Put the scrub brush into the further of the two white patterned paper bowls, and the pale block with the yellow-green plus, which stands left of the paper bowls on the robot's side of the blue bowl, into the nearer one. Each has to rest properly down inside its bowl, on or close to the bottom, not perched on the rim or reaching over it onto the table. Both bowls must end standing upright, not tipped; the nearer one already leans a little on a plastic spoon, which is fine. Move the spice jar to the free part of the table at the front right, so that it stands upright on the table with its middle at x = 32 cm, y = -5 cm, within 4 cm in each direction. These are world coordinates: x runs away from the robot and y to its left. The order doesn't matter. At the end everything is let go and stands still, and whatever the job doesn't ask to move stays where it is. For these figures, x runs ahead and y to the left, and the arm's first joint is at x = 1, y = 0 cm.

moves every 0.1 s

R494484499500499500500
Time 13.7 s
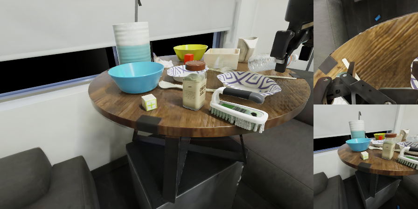C528 R588537352516598509410519461088e644448250

R488467497500498500500
R477450495498492501500
R468439492497487503500
R460446490496485503500
R456456488495485503500
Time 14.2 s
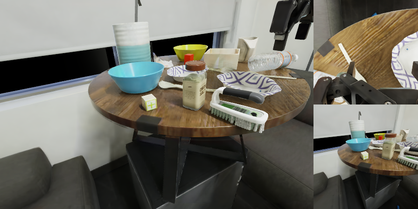C528 R580522351513599511415517451088e646448251

R457469489495486502500
R454481489494487502500
R451489490494487502500
R451493490494487502500
R449496490494487502500
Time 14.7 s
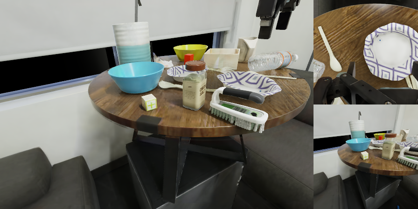C528 R564516346509599509423512437088e644445257

R447498491494486502500
R448499492495487502500
R446500493495486503500
R445500492496486503500
R446500493496487503500
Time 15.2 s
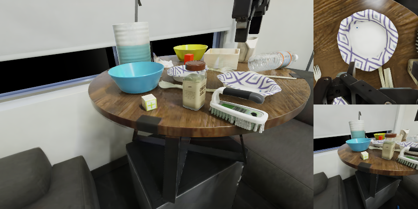C528 R549517343506600506433508426088e639441265

R445500492496487503500
R445500492495487504500
R448500493495487504500
R460499496496490503500
R465498497497493502500
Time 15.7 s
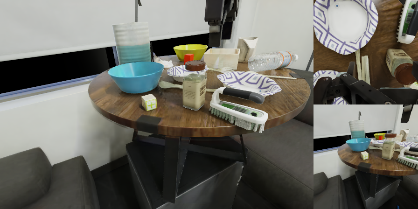C528 R532518339503600502445504416088e631438274

R468498497498496502500
R470497496498497502500
R472497496499498502500
R476497496
R478497497
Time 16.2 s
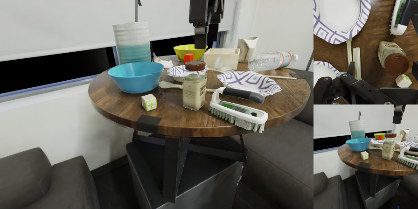C528 R525519338503600502449503414088e627437278

R480497497
R481497498
R482498498
R483498498499501502500
R486498499
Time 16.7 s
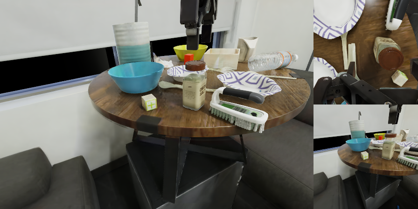C528 R521519337503600501449502414088e624437279

R489497499
R491497499
R492496499
R492496499
R492496499
R493497499
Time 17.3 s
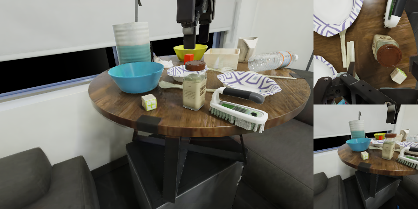C528 R520518337502600501449502414088e624437280

R495499499
R497500499
hold
hold
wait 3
R500512495500501500495
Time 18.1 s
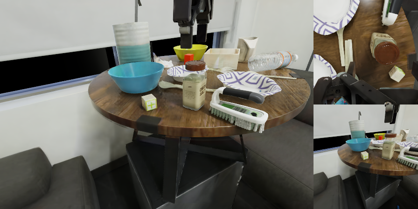C528 R518518337501600500449501414088e623437281

R499524489500503500495
R500534488500505500492
R502540490500506499500
R504538494500506499495
R505535498500506500500
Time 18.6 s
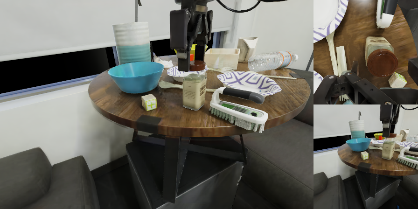C528 R517529333501600500443501418078e622437281

R505527500501505500500
R505521500501505500500
R505514499501503500500
R505509500
R505506500501501500460
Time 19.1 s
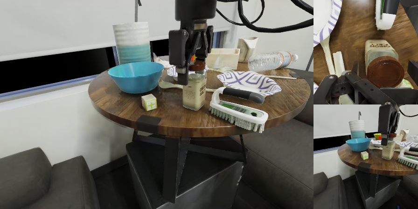C528 R517535333501600500440500420077e621437282

R505505500501500500460
R505504500501500500460
R505504500501500499460
R505504500501500499460
R505504500501500499460
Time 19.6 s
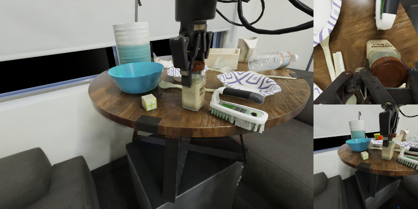C528 R517535333501600500439500420046e621437282

R505496500501500499460
R505488500501500499460
R505471500
R505454500
R505440501
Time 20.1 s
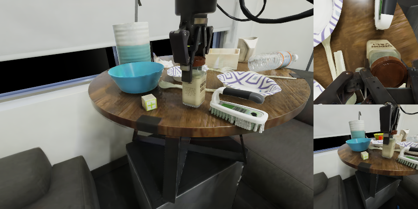C528 R517530333501600500440501420046e621437281

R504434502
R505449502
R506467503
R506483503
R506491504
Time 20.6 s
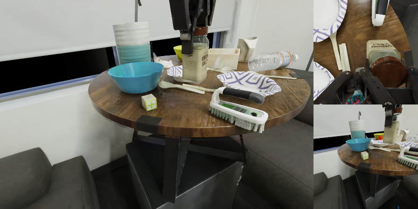C528 R517518332500600501440501420046e624437279

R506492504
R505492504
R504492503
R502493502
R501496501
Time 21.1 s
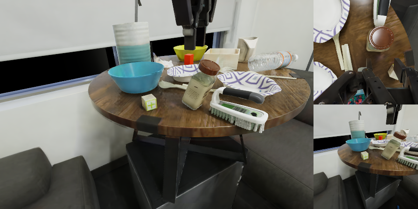C528 R518516333501600501439501421036e624437279

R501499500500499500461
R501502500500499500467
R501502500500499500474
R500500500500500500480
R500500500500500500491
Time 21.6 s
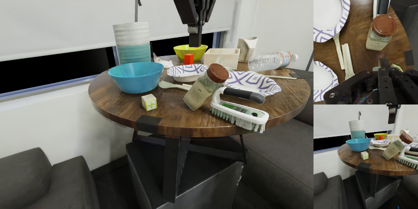C528 R518515333501600501439501421000e624437279

hold
hold
R504500496505502505540
R508499491509504510540
R513501484515507515540
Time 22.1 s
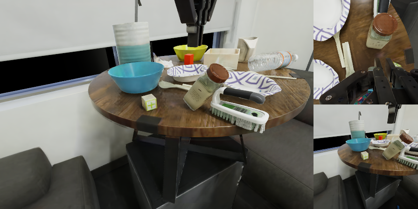C528 R518515333498600504438502421017e627438276

R520503477518509518540
R524509471520509521540
R527513471520510522540
R525523476520510522537
R523530482519510522527
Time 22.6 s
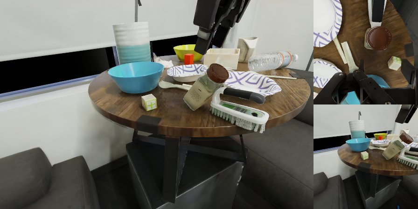C528 R523518326478594527431504428065e645445258

R515539491517509520517
R510545498514508517508
R503540505509505512500
R498533509505504508500
R494521511502503506500
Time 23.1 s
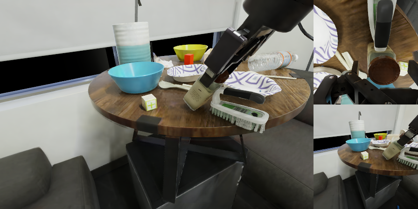C528 R526532325467585542426504433078e651451249

R491515510500502504500
R491511506499501503500
R491509504499501503500
R492507502500501503460
R493505501500500503460
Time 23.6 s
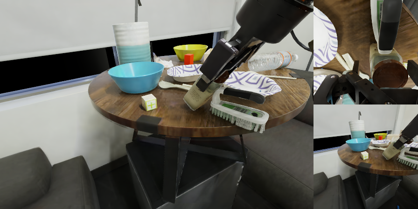C528 R525535327466584542425503434071e648449250

R494504500500501502460
R495503500500501502460
R495503500500501502460
R495502500500501502460
R495496500500500502460
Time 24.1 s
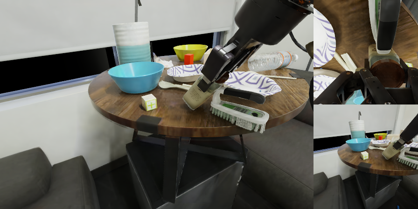C528 R524535327466584542425503434046e647449250

R496490501500500502460
R496474502
R496458503
R496439505
R498425505
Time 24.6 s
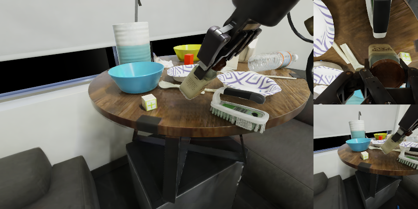C528 R522526329464584542424500435046e648449250

R500439503
R502459500
R505479499
R506490499
R506492500
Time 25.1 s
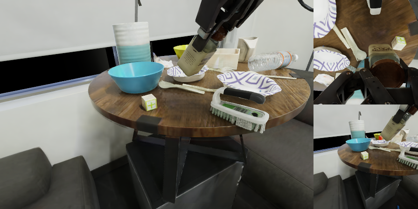C528 R521516329464583542424500435046e650451249

R505492500
R504492499
R503493499
R502496498
R501498498
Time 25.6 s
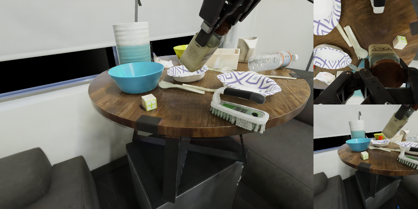C528 R522513329464583542425501434046e651451248

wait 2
R499502500
R499502500
R499502501
R499502500
R499502500
R499502500
R499502500
R513502506497500497490
R527502512494500495490
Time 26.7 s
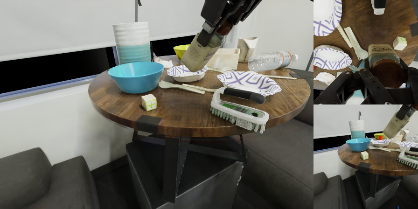C528 R524514330466584541425502434046e652451248

R530501513494499495490
R536499515494498495490
R540498514494498495490
R545498514494498494490
R536497510496498496490
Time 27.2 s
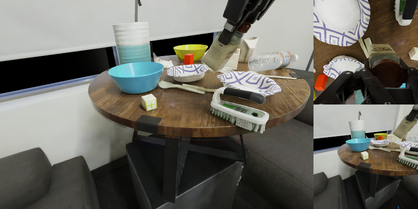C528 R537515337473590533425501434045e655452250

R537497510497498496490
R539498511496497496490
R545499513495497495490
R536498511497498497490
R537498512497498496490
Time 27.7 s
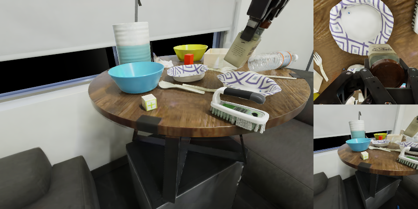C528 R549515341477594526426501432045e659454250

R540499514496498495490
R546499517495498494490
R537497514496499496490
R537495514496499496490
R538494514496498496490
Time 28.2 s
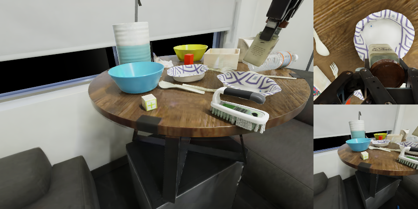C528 R564516347483597519427501431045e660455250

R543494517495498495490
R534494514497498496490
R535495515496498496490
R536497515496498495490
R542499517494498494490
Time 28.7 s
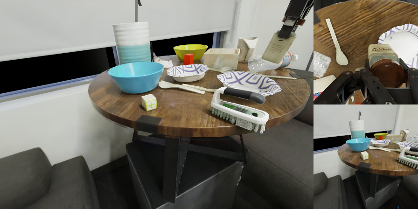C528 R578516352489598514428502430045e660455250

R532498515495499496490
R526510514495499495490
R520520512495498495490
R519526510494498494490
R516527509494498495490
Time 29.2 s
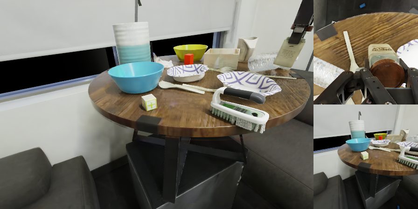C528 R588522356495600507429501430045e658452252

R511525506495498495490
R505521505495498496490
R502518504496498496490
R500515504497498497490
R500510504
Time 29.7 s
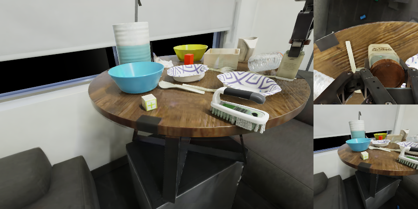C528 R591529357501600501430501429045e655449256

R499508505
R499507505
R498508505
R499507504
R499506504
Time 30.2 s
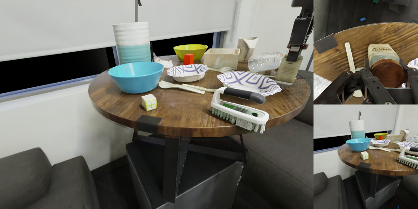C528 R591532357502600499430501429045e653448258

R499506504
R499504505
R499504505
R499503505502499501540
R499503504502499501540
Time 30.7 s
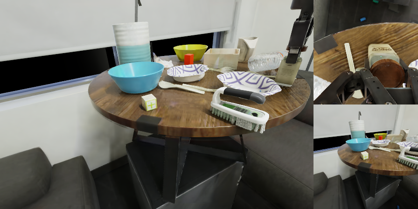C528 R591533357502600499430501429049e653447258

R499502504502499501540
R499502504501499501535
R499502503501499501525
R499502503501499501516
R500502503501500501506
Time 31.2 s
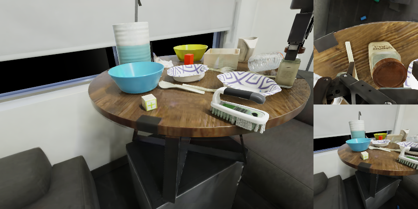C528 R590533358502600500430501428088e653447258

R500503502
R499502500
R499501499
R498500499
R498500499
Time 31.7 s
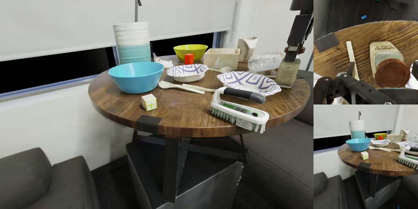C528 R591534358501600501430501428088e653447257

hold
hold
hold
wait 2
R499480499
R499460500
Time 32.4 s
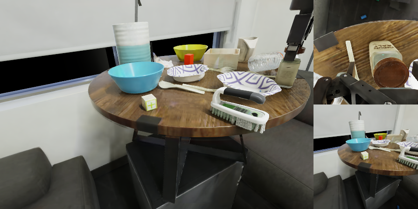C528 R590532358501600501430501428088e653447257

R497438497
R496424494
R485439484
R475459476499499500500
R468479469
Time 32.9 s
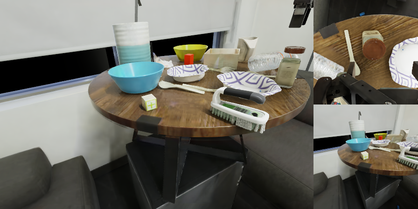C528 R585514356500600502431501428088e652448256

R464493466498499498492
R464499465498499498492
R464502465498500499494
R475503474
R474505475499501499490
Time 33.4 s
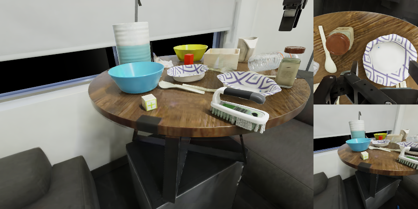C528 R572514345500600501433501426079e652448256

R472506474499500499490
R465507471499500499492
R472505477
R471505478500501500490
R469505477500501500490
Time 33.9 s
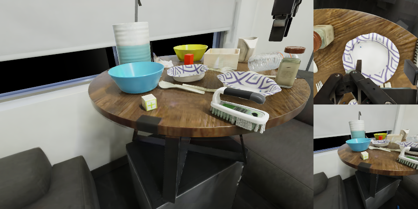C528 R561516336501600500434501425064e651447257

R463506473500501500492
R471504478
R470504477500500500500
R468503477
R464503475
